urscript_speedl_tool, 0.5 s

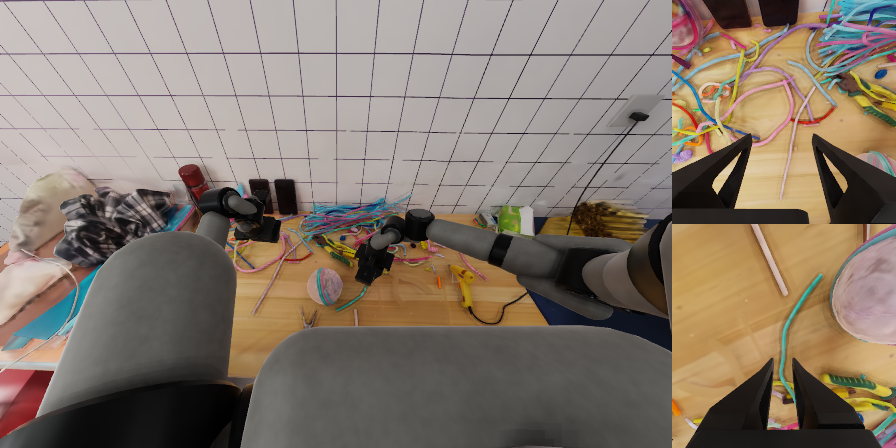R 96 576 340, -12 97 -21, -90 -2 43, 23. L -221 498 438, 3 91 41, 100 1 -9, 74. Base. Camera 631, 0 71 70, 100 1 0

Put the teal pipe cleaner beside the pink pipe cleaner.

speedl(in_tool([-0.005, 0.004, 0.029, -0.02, 0.00, 0.08]), a=5) # right
rq_move(188) # right
speedl(in_tool([0.000, 0.000, 0.000, 0.00, 0.00, 0.00]), a=5) # left
rq_move(43) # left
set_base([0.000, 0.000, 0.000])
